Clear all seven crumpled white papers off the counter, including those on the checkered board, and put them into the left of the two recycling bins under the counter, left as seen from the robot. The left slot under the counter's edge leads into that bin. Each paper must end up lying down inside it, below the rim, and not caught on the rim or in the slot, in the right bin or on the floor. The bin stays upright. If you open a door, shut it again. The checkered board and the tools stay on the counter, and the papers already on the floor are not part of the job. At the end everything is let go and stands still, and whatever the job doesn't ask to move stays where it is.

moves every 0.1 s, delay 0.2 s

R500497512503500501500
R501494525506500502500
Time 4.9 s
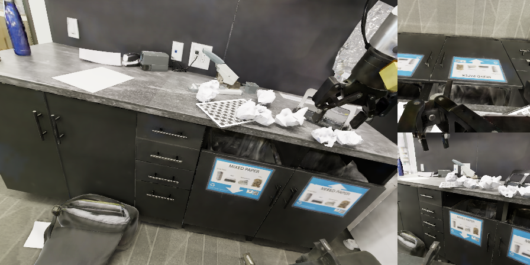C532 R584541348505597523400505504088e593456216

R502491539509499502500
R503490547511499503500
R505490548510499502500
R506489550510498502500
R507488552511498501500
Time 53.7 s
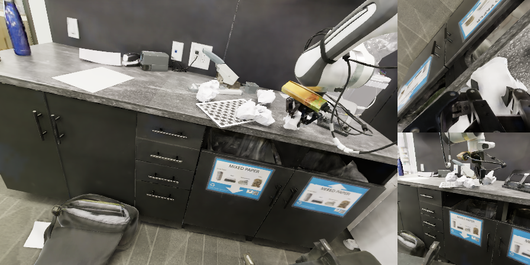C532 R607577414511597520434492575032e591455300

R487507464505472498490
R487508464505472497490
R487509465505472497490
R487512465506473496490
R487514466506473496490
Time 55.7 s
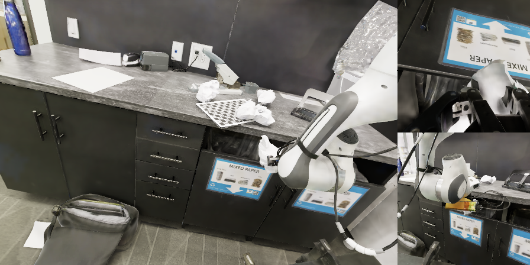C532 R597620403500581558401508488031e597478325

R499507544518498497490
R499501546519499497490
R500496550520500498490
R501495551520501498490
R503497550519502498490
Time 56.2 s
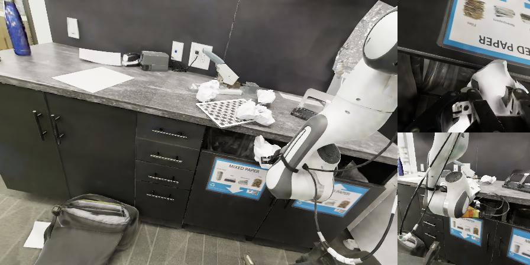C532 R598624418500569572402514487031e596495334

R503499549519503499490
R503501547519504499490
R502502543518505500490
R502501537516504500490
R501500532514504500490
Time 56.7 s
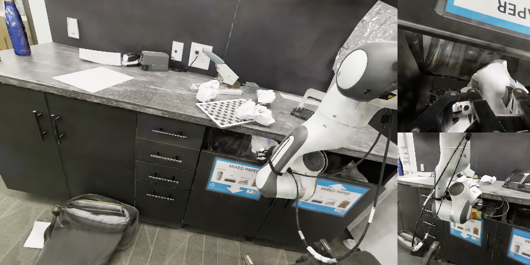C532 R599626434503556583402517492031e595509339

R502497527513504501490
R502494523512504501490
R502493519511504501490
R501493516510504502490
R501493514510504502490
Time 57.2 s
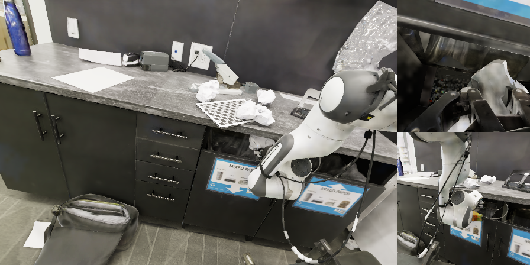C532 R599629443504547588402517496031e594521340

R501492512509504502490
R501492512509504502490
R501492509508504502490
R501491506507504502490
R501491504506504502490
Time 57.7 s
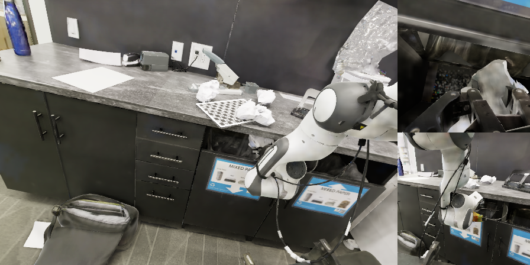C532 R600629448505543590401517498031e593526341

R500491502506503501540
R500490501505503501540
R501490500505503501540
R500493500504502501540
R500495500503501501539
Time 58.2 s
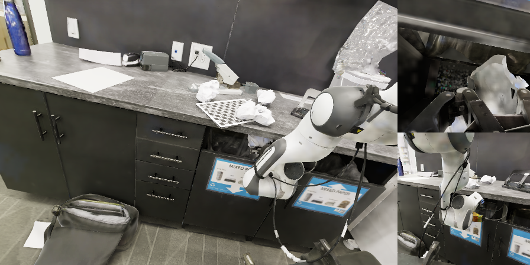C532 R600628449507540591401516500049e593528341

R500498500501501500530
R501499500500500500520
R501500500500500500510
hold
hold
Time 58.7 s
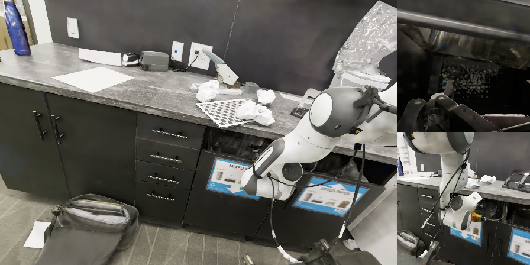C532 R600627449508538592401515502089e593528341

hold
hold
hold
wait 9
R497503486494503503500
R494506473488506507500
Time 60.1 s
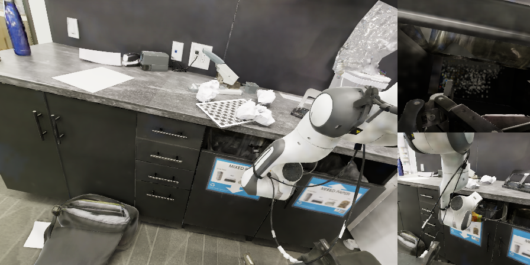C532 R600627448508538592401515502088e593527341

R492505459481509510500
R491502450476510513500
R490494446473510514500
R491488442471510515500
R492483440470510516500
R492479438470510516500
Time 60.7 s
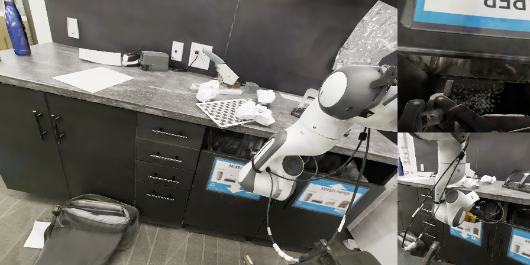C532 R596630437510557582400505509088e593513339

R492471437470508516500
R491465437471507517500
R490450440472504516500
R490437443473501515500
R491426453478495510500
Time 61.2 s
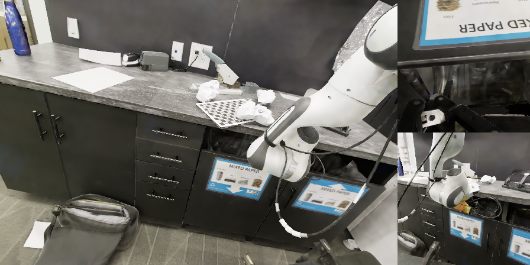C532 R592623423502580559402490516088e597487330

R492421461483489505500
R495426471490484499500
R496435479495480495500
R497447486498478491500
R498455491500477489500
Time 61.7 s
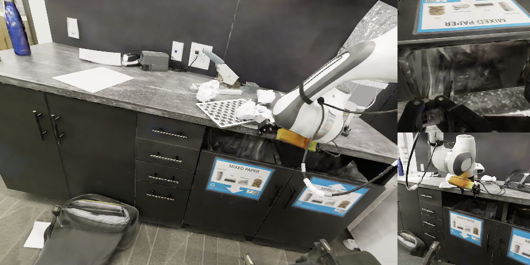C532 R589595419489588547401486503088e603464312

R499461495502477488500
R498463499503477488500
R499465502504477487500
R500466504504477487500
R500467505504477486500
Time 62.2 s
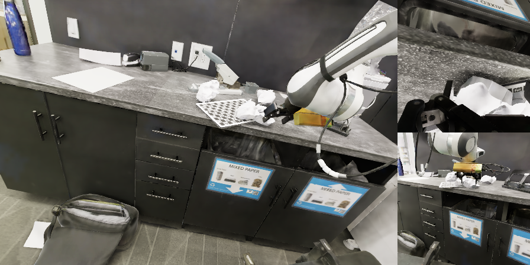C532 R588577423487585551404501473088e606457302

R500468506504478486500
R500479501502485490500
R500491495499491494500
R500500490496496496500
R500505488495498498500
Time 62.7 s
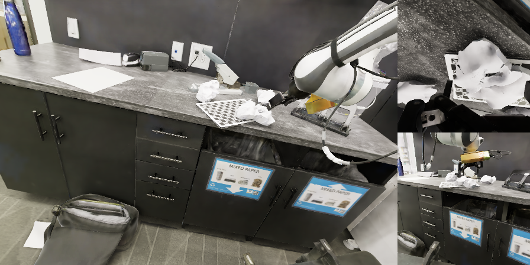C532 R588565429485582556414518452088e607455298

R500505489495499498500
R500504489496500499500
R500503491497500499500
R501501493
R501501494
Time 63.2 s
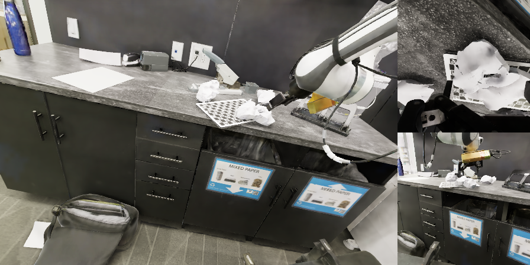C532 R588566427485583553415517450088e607455297

R500500495
R500501496
R500501498
hold
hold
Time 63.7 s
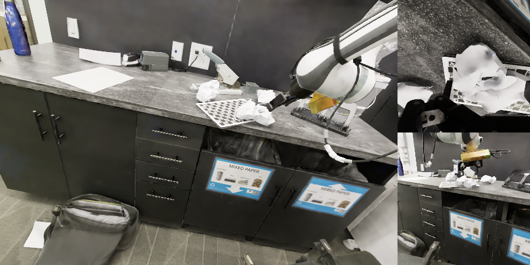C532 R588566426486584552416518449088e607454297

hold
hold
hold
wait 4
R496511510
R494524518
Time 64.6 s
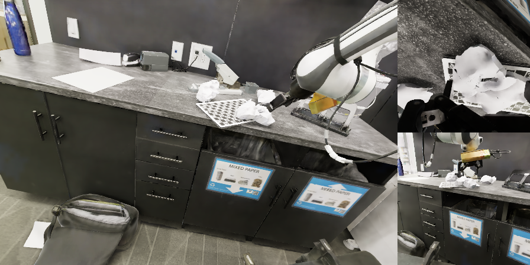C532 R588567426486584552415517450088e606455297

R493530523
R491539529
R491544533
R494535529
R495530526
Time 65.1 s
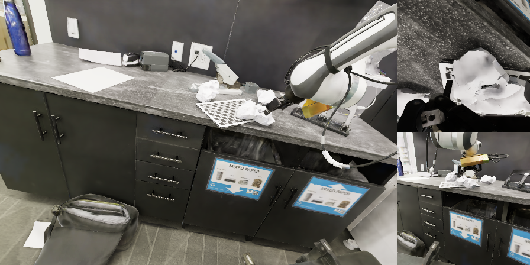C532 R586574429487584552415517450088e606458303

R496525523
R498519520
R498515516
R498511513
R499509511
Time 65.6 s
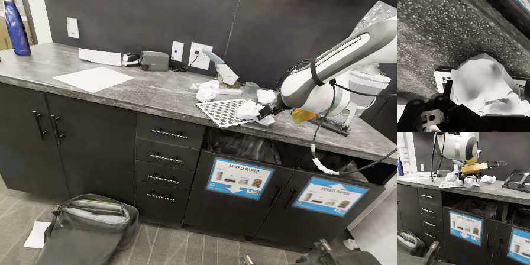C532 R585582434486584552415516450088e606464311

R499508509
R499507508
R499508508501499499460
R499507507501499499460
R499505505500500499460
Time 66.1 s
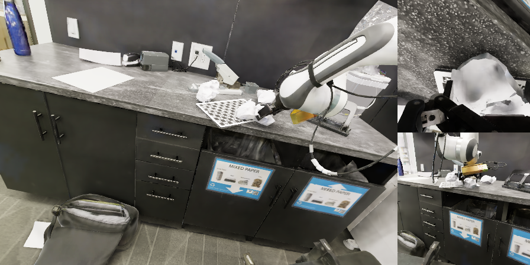C532 R585583436486584552415517450086e606465312

R500503503500500500460
R500503500499500500460
R499504498499500500460
R498505496498500500460
R498504496499500500460
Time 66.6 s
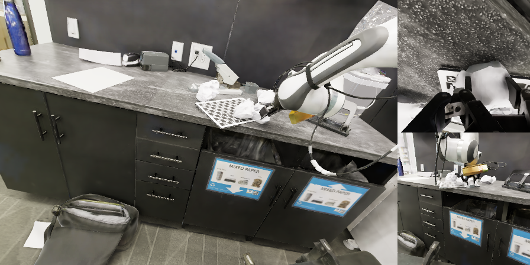C532 R585583438487583553415518450042e606466313

R499504497499500500460
R499503497499499500461
R499503497499499500462
R499503497499499500462
R499503497
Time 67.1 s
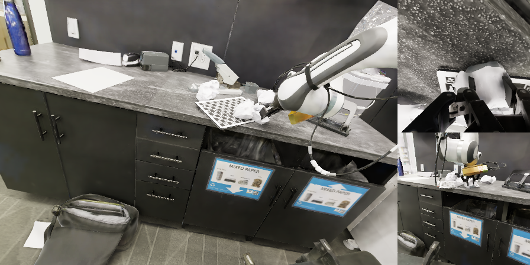C532 R585584438487584553415518450038e606466314

R499502497
R499502497
R499502497
R503499497
R506496497
R509489497
R511483497
R511462498500500499467
R512442498500500499469
R511445499501501498469
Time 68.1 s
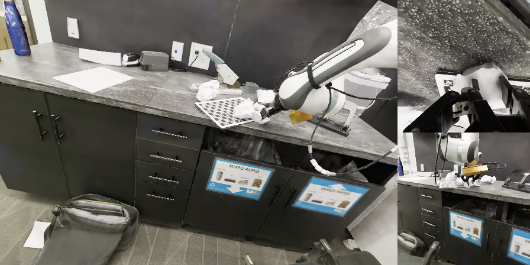C532 R585583437485584552415516449031e608466312

R510454500502501498469
R508468500502501498490
R506479499
R507484499
R508484499
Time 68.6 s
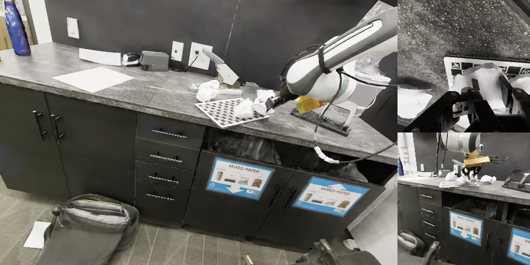C532 R586573437485585551416516449031e608462307

R507484499
R504487499
R502492498
R500498498
hold
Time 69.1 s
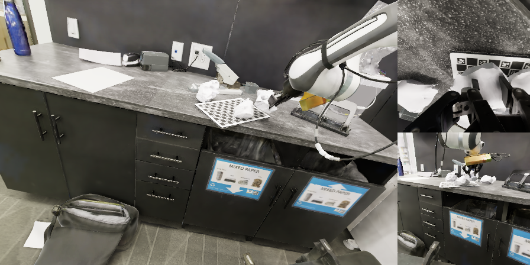C532 R588569437486584553415517450031e608460306

R500503500
R500502501
R500501502
R500501503
R500501503
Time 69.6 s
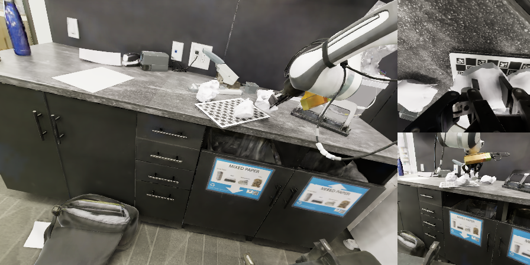C532 R588569436486584552415517450031e608460305

R500501503
R500501503
R500501503
R511502500
R521502498502500500490
R534505494503500500490
R542507491504500500490
R542508490505500500490
R540512490506500500490
R538515491506500500490
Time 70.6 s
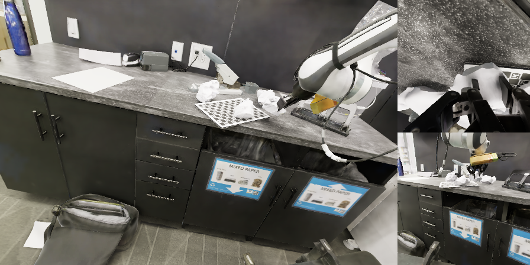C532 R600570434487584553415519450031e613460303

R530515492506500501490
R525518494506500501490
R522521495506499501490
R516521497505499500490
R511521499505499500490
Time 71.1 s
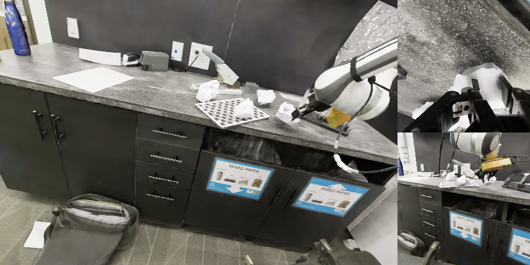C532 R615577430488582556415520452031e622463302

R504515501504499500490
R500510502504499499490
R498505503503499499490
R499501503503500499490
R499499503503500498540
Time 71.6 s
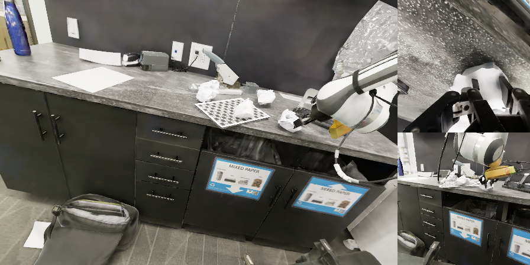C532 R618583429486581557415520451031e627467303

R499498503503500498540
R499498503503500498540
R499499503503500498540
R499499502502500499540
R499500501501500500530
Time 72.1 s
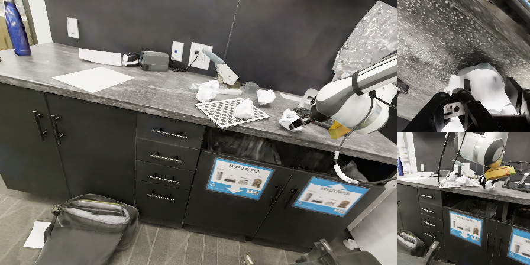C532 R618583430487580559415522451059e627467303

R499500500501501501521
R500500500500501501511
hold
hold
hold
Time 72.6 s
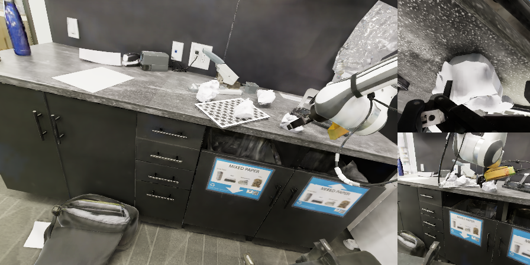C532 R617583430487579560416523451089e627468304

hold
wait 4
R501494495
R502489491
R503478483499502500500
R504470475498503501500
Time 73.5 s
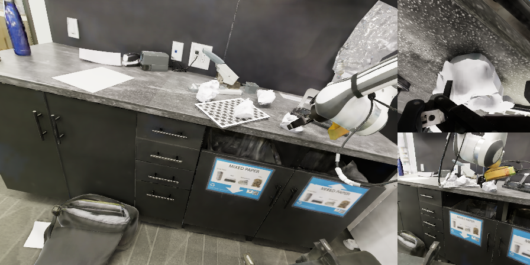C532 R618582430487579560415522452089e627467302

R499466475495510502500
R494467478491516503500
R489473485489521504500
R485475492489523505500
R487479496489523505500
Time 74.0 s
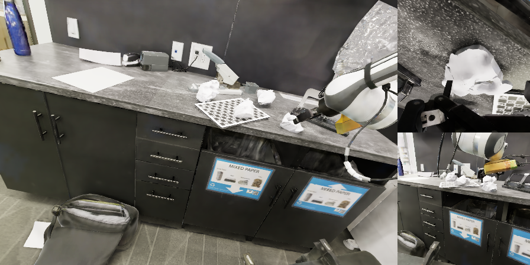C532 R618573426490580559409516462089e623461297

R492483499490522505500
R497486501492518504500
R499490503493519505500
R499493504492521506500
R499496504491523507500
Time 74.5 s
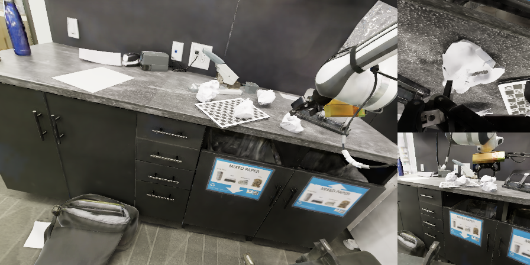C532 R614569426499586552401507486089e608455297

R498495504490523507500
R498495504490524507500
R498495503490524507500
R499496502492517505500
R499497501495510503500
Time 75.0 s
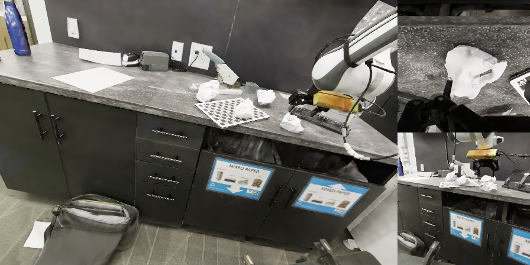C532 R614568427504591542401497515089e603455299

R499499500497504501500
R499501499497502500500
R498501499
R497501499
R497500501
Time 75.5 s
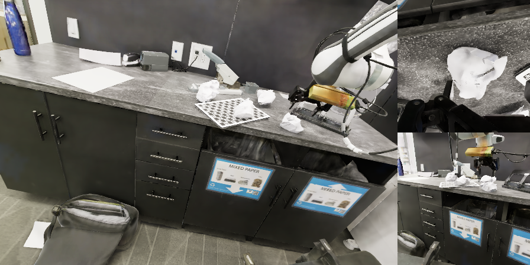C532 R615568427506592539403496524089e602455300

R498499501
hold
hold
hold
hold
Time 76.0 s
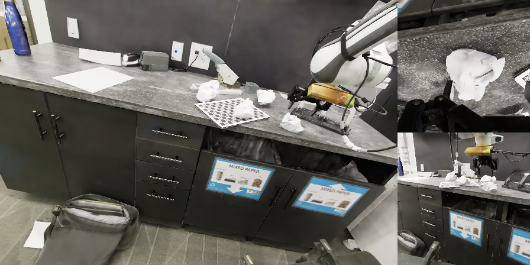C532 R614567427506593537403497524089e602455300

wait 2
R508503505501507503500
R517506510501514505500
R517512512501512504500
R511517513501508503500
R504527516501503502500
R501533519
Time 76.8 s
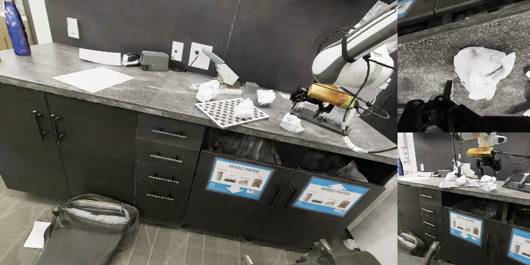C532 R619570429507593536406494534089e603457303

R501537521
R503538523
R503533522
R503527520503501500500
R502517517503501500500
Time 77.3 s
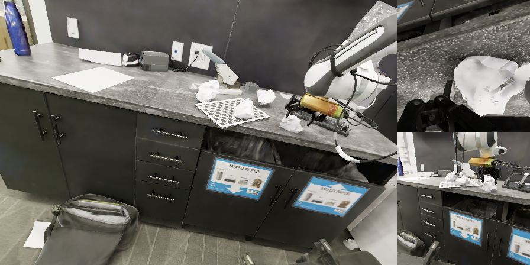C532 R619583433506594534407493535089e605463310

R502509514503500500500
R501502511504500500500
R501498508504500499500
R501497506504500499500
R501498505503500499500
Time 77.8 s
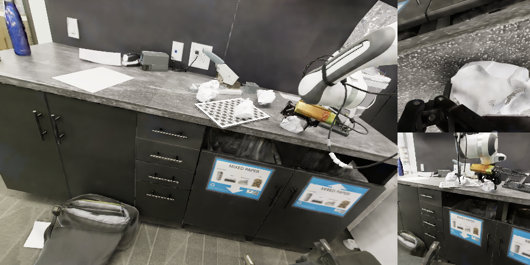C532 R619588436506594534407493536089e606468315

R501498505503500500460
R501499503502500500460
R501500502502500500460
R501500501501500500460
R500501499500500500460
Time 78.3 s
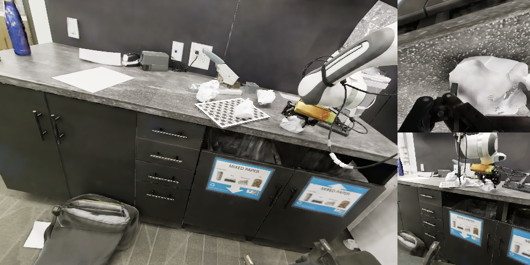C532 R620587437507593537407493535066e606468315

R500502498500500500460
R500502498500500500460
R500502498500500500460
R500502498500500500460
R500502498
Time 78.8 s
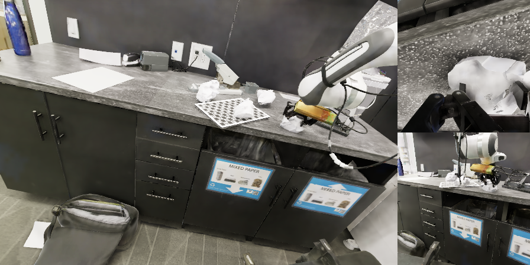C532 R620587438507593537407492535059e606468315

R500502498
R500502498
R500502498
R500494498
R500486498
R500464498
R500442498
R499445497
